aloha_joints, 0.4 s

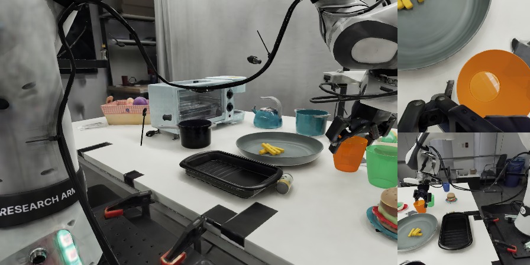R joints -22 34 -4 -105 41 135 68, 625 -209 51, 23 35 -91, 83 -55 0, 87. Camera -60 -392 279, 66 70 -26, 72 -69 -4
[-0.378, 0.592, -0.062, -1.827, 0.718, 2.364, 1.195, 0.99]

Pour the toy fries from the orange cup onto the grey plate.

[-0.416, 0.440, -0.117, -1.851, 0.647, 2.218, 1.217, 1.00]
